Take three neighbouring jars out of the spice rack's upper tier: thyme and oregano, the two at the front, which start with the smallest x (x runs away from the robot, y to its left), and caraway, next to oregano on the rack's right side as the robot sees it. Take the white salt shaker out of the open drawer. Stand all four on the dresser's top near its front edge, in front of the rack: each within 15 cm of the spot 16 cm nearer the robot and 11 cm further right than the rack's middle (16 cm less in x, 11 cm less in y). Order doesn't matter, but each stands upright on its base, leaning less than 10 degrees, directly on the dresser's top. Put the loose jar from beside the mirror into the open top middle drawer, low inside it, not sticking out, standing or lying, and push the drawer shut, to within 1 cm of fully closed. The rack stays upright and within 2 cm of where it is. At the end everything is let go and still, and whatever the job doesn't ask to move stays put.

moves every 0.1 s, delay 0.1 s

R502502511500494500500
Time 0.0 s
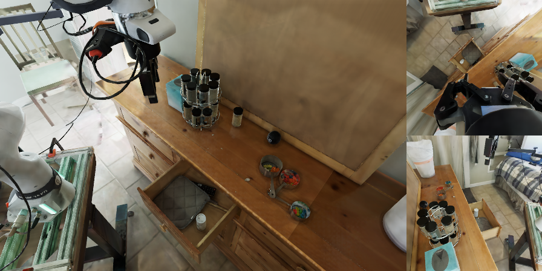C547 R466591375505600505491495599087e347526344

R504505522499488500500
R507507536499481500493
R511509546499476500493
R514509551499474500491
R515509553499473500500
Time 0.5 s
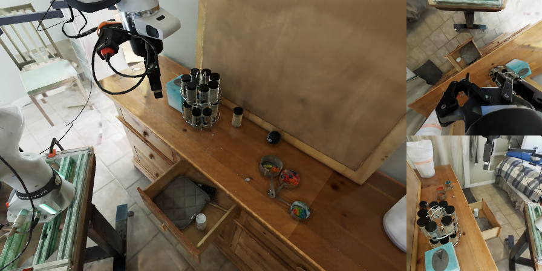C547 R467593384503600504473497596079e350526345

R516509553499472500493
R516509552499472500500
R517508552499472500492
R517508551499472500500
R517508551498471500493
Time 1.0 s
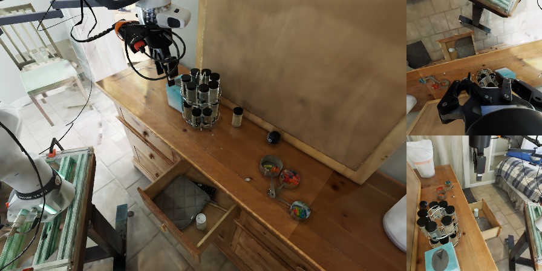C547 R470598403501600504442498582070e361525349

R517508551498471500500
R518508551498471500493
R518509551498472499500
R519509551498472499493
R518510551498472499500
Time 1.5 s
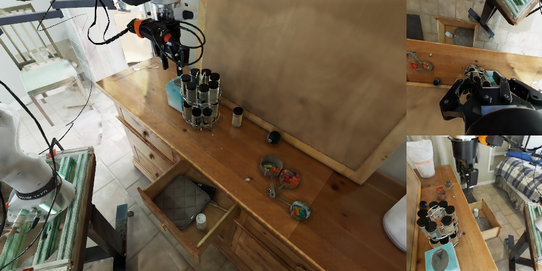C547 R473602424500600502415499553060e374527357

R518511552498473499494
R518512552498475499500
R518514550498483500500
R518516548499490500500
R515515538499495500500
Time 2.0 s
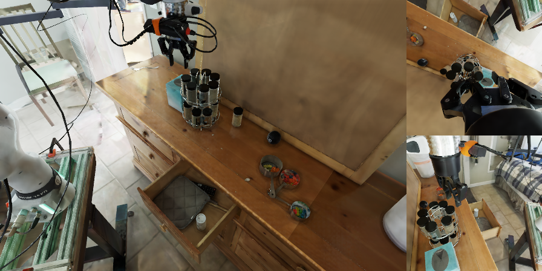C547 R477607440500600501405499531054e384531364

R513513529499497500500
R510507517
R508501509
R505497505
R503496502
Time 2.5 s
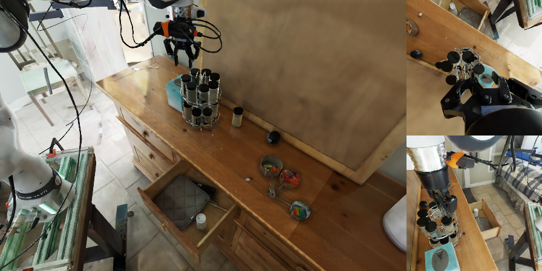C547 R480612449499600500404499527054e391535369

R502497501
R501498501
hold
hold
hold
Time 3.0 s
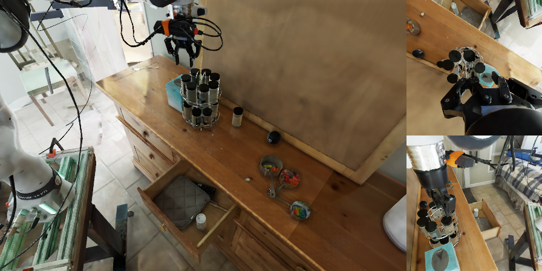C547 R480611450500600500404500527054e391536370

hold
hold
hold
hold
hold
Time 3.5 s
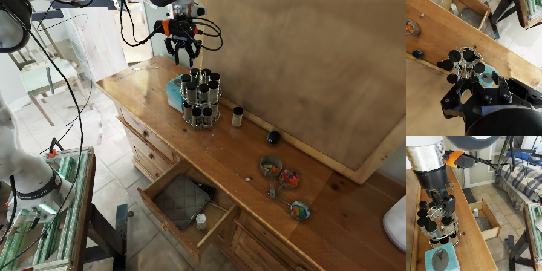C547 R480611450499600500404500527054e392536370

R502510499
R503520499500498500500
R504528499
R504531499
R504530500
R503521499502499498500
R503516498502499498500
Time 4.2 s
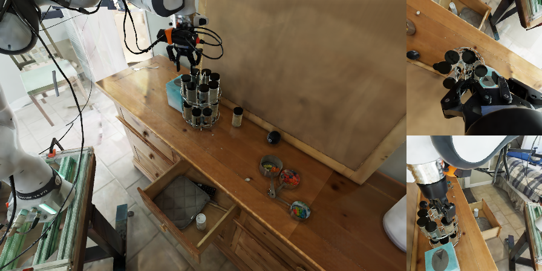C547 R481620450498600498404498527054e394537371

R502513498502499497500
R502512498502499497500
R502513497502499498500
R502512497502499498500
R502512498502499498500
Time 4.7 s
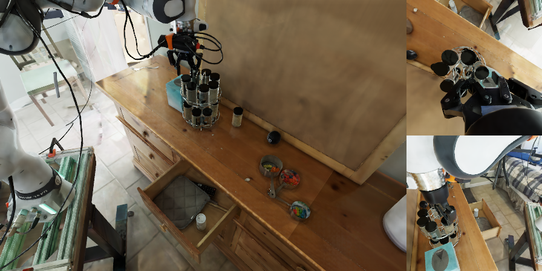C547 R481624450498600498404498526054e394538372

R503512498502499498500
R503511497502499498500
R503509497502499498500
R503506497502500498500
R503504497502500497500
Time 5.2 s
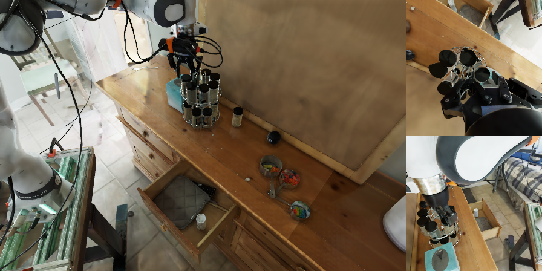C547 R481627450498600498404498526054e395538372

R503503498502500497500
R501502497
R499500496
R498499496
R498499496
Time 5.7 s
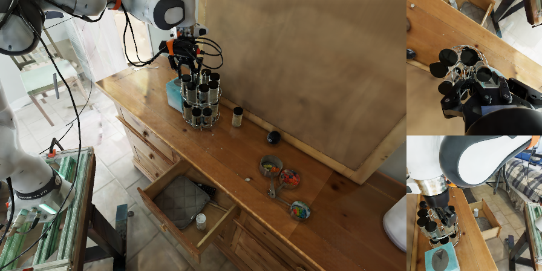C547 R482628450500600499404500526054e394538371

R499499498
hold
hold
hold
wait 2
R500500501500499501460
